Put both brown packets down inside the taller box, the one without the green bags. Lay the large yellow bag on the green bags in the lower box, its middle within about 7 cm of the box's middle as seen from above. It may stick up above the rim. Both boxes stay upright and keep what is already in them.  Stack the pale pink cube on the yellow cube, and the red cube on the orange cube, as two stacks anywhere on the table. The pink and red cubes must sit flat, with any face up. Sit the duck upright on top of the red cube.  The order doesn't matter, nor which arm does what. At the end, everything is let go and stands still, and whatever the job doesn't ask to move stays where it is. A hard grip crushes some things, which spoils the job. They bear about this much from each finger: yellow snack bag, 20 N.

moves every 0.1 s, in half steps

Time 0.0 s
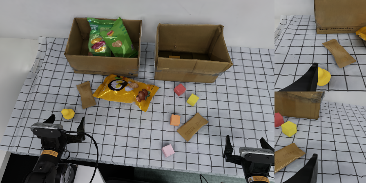C564 R592665284517540590598484488101 L440664303507540591600501491100

L512500502491512509500
L525500505480524521500
L538496511474538533500
L546488516475546541500
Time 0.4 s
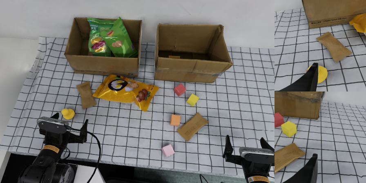C564 R592665284517540590598484488101 L444665304514553584597511477100

L551490522477550545500
L554492526480552549500
L556494527484552550500
L558494529488552552500
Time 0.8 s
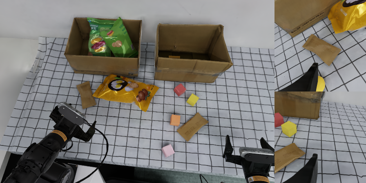C564 R592665284517540590598484488101 L453665307521567571579531447100

L556496531492550551500
L557498533495550553500
L559498535499550555500
L561500535503550556500
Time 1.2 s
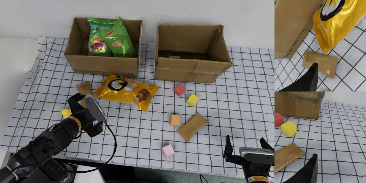C564 R592665284517540590598484488101 L463665312519576562547549426100

L561500537507550558500
L563500538511548555500
L564498540515546555500
L565500540519546556500
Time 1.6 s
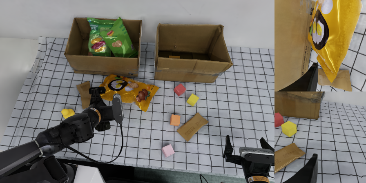C564 R592665284517540590598484488101 L474667318512578561507561421100

L557498537520538548500
L548496532519532540500
L527496521513516525500
L512494513508506513500
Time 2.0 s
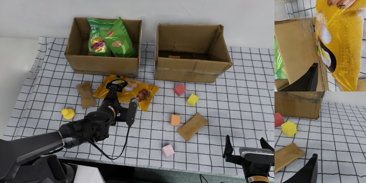C564 R592665284517540590598484488101 L481667322508575566480566427100

L503496506
L502496504
L502496504
L502496504
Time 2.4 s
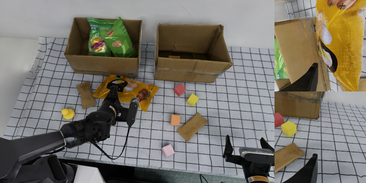C564 R592665284517540590598484488101 L482667322507575566479566428100

L500496502
hold
hold
hold
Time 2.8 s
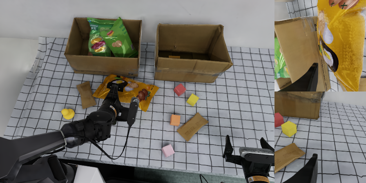C564 R592665284517540590598484488101 L482666323507574567480566428100

L506506513
L509514527
L509528539
L510540545
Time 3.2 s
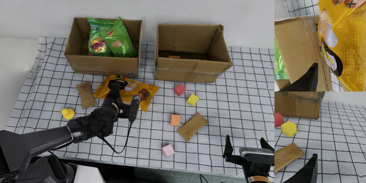C564 R592665284517540590598484488101 L482669327505574567479566428100

L510552551
L511558555
L510550549
L511542539
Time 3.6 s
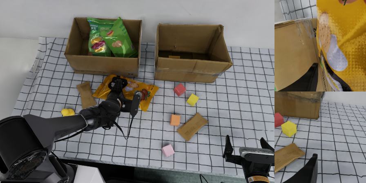C564 R592665284517540590598484488101 L484679335506574567479566428100

L507528527
L504518518
L501508510498500496495
L500504504498500496495
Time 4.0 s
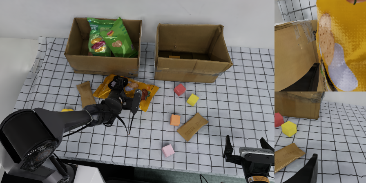C564 R592665284517540590598484488101 L484682338507574566479566428097

L500502500498500498495
L500502500500500498495
L500500500500500498495
L498500500500500498495
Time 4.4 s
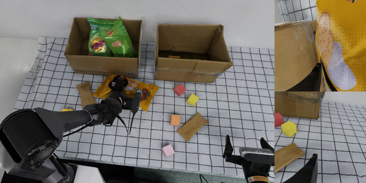C564 R592665284517540590598484488101 L485682338507574566480566428091

L498500500498500500495
L498500500500500500495
L498500500500502500495
L498500500500500500495
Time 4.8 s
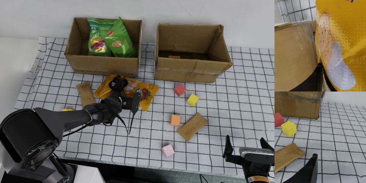C564 R592665284517540590598484488101 L485682338508575566480566428087

L498500500500500500495
L498500498500500500495
L498500498500500500507
hold
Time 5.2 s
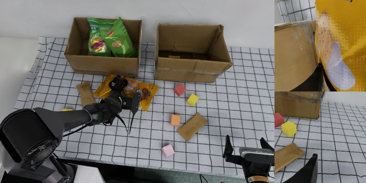C564 R592665284517540590598484488101 L485682338508575566480566428086

hold
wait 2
L498474500
L498450500
L498424496
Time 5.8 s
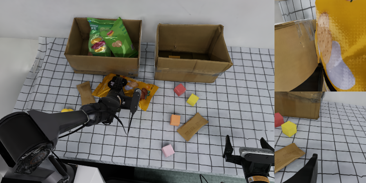C564 R592665284517540590598484488101 L484680337508575565478565427086

L497408492500500500500
L474396489500490500500
L452390484500480498500
L439384496500474496500
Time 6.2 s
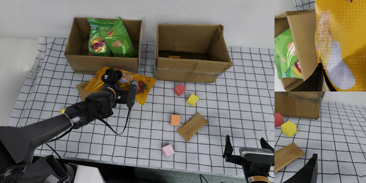C564 R592665284517540590598484488101 L479662336503574567483566427086

L433382508499470494500
L444382533500468484500
L454382552501466476500
L466398581501474476500
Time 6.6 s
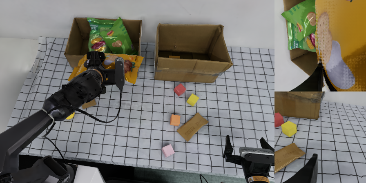C564 R592665284517540590598484488101 L468643343495574567503567426086

L472412600502480482500
L476448618495490495500
L478474628488498503500
L478496632485506508500
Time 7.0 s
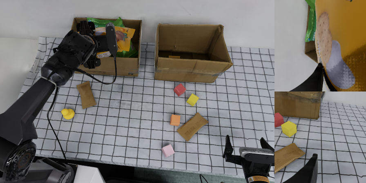C564 R592665284517540590598484488101 L461634363492576564511565425086

L478504634485512508500
L484516613483520510500
L489524592481526512500
L501538552483522510500
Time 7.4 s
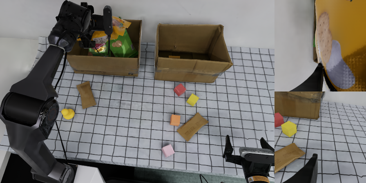C564 R592665284517540590598484488101 L457638381491582556500556417086

L507544523485518508500
L511548507490510503500
L513544504494506501500
L514530502498504498514
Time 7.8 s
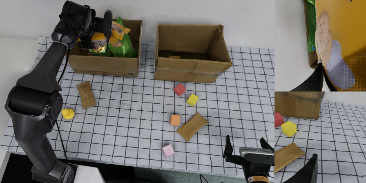C564 R592665284517540590598484488101 L456644382491585552495552415086

L512526502498504498514
L512522500498504498508
L512518500
L513508504
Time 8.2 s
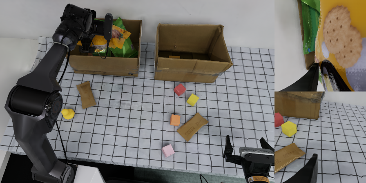C564 R592665284517540590598484488101 L456647381491585551494551414099

L513504506
L513504504
L511502505
L509500505
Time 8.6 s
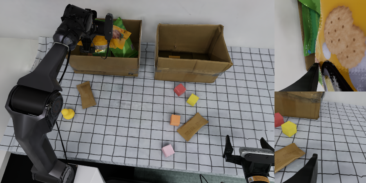C564 R592665284517540590598484488101 L457647382492585551494551414099

L506500503
L504500501
L504498501
hold
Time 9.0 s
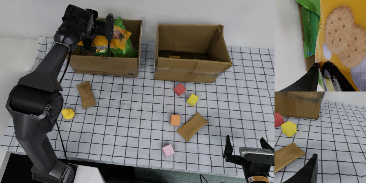C564 R592665284517540590598484488101 L457648382493585551494551414099

hold
hold
hold
R490506503487500512481 L500474484
R483512506473500526481 L502450469
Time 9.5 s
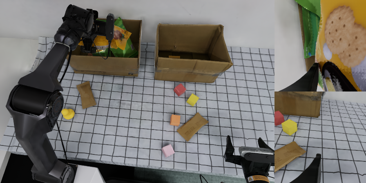C564 R592665284517542589598485488092 L458648382493585551493551414099

R473514513460504537490 L504420449
R466512520453506544500 L504396433
R463516527447512547500 L504408423502482488500
R459520529445516545500 L508432418503466477500
